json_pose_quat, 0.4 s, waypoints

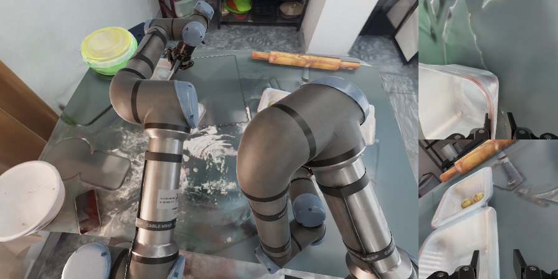R 497 -186 46, 88 11 -46, -15 -86 -49, 41. L 832 340 53, -19 51 -84, -11 -86 -50, 20. Camera 65 -25 781, 49 15 -86, 19 -98 -6
{"right": {"position": [0.497, -0.186, 0.046], "rotation": [0.181, -0.830, 0.199, -0.488], "gripper": 0.041}, "left": {"position": [0.832, 0.340, 0.053], "rotation": [0.265, -0.958, 0.030, 0.105], "gripper": 0.020}}

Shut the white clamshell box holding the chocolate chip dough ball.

{"right": {"position": [0.497, -0.185, 0.045], "rotation": [0.181, -0.830, 0.200, -0.489], "gripper": 0.040}, "left": {"position": [0.823, 0.322, 0.050], "rotation": [0.274, -0.950, 0.067, 0.133]}}
